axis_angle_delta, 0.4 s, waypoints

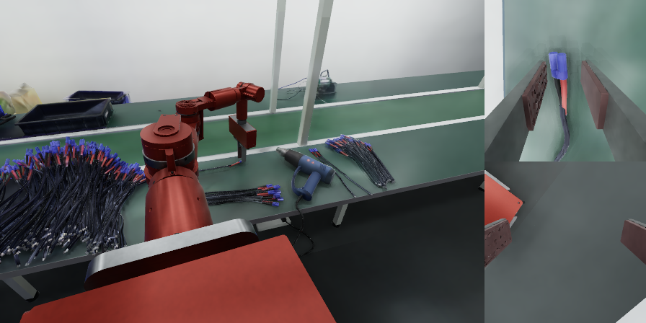R 369 -414 157, 13 -6 -99, 62 -78 13, 94. L 326 853 34, 0 0 -100, 16 -99 0, 28. Base. Head 72 34. Camera 68 56 609, 25 77 -58, 95 -31 0

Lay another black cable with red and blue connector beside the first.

right position: 0.0 0.0 0.0; rotation: -0.57 0.66 -0.49 0.1
left position: 0.1 0.0 1.4; rotation: -0.06 -1.00 -0.06 0.2; gripper: 2.8
base: 0.0 0.0 0.0
head: -0.1 -0.1
